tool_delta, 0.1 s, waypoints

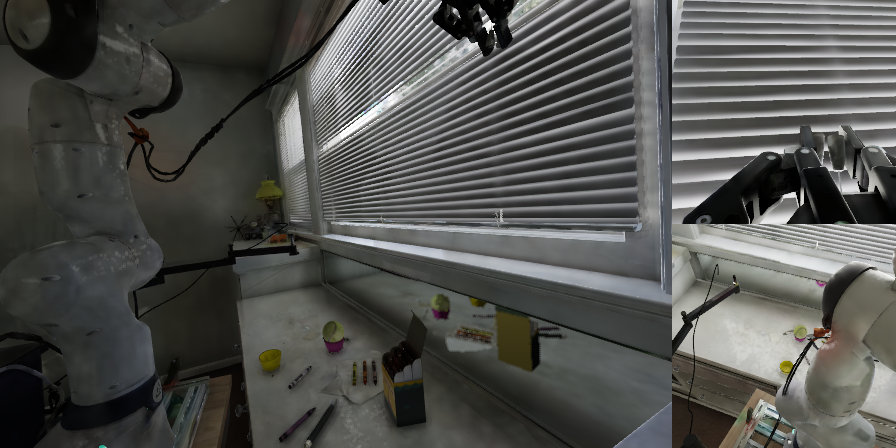R 270 -232 438, 58 73 38, -47 -9 88, 25. Camera 415, -1 6 100, 100 9 0

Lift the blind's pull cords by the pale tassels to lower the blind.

R458477473503498491475
